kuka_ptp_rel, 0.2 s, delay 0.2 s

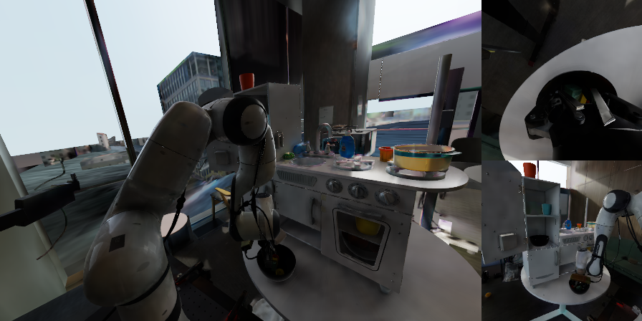R joints -23 36 7 -139 -48 174 88, 435 -50 38, 1 -1 -100, 85 53 0, 48. Camera -75 -370 681, 75 61 -24, 60 -79 -11

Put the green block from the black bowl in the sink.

PTP_REL {A1 0.01, A2 -0.01, A3 -0.06, A4 -0.02, A5 0.00, A6 0.05, A7 -0.06}
GRIP(48.1)
